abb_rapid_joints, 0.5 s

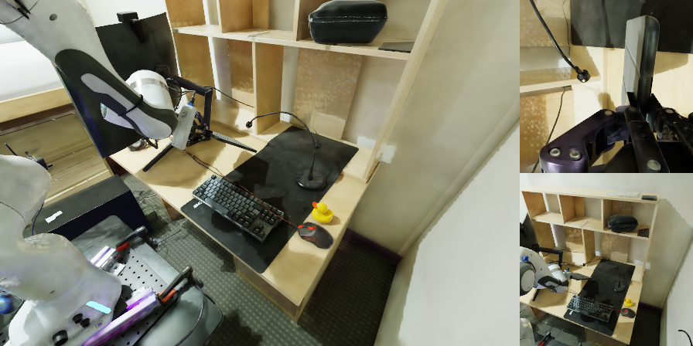R joints -42 0 55 -142 -129 158 50, 561 110 216, 81 -13 -58, -58 6 -81, 15. Camera 91 -482 625, 61 46 -64, 58 -81 -2
MoveAbsJ [-42.0,0.4,54.8,-141.5,-128.6,157.7,49.8], vmax, fine, tool0;
g_MoveTo 14.5;

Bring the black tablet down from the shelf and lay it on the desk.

MoveAbsJ [-37.5,24.4,51.4,-131.4,-137.3,144.2,43.4], vmax, fine, tool0;
g_MoveTo 0.0;
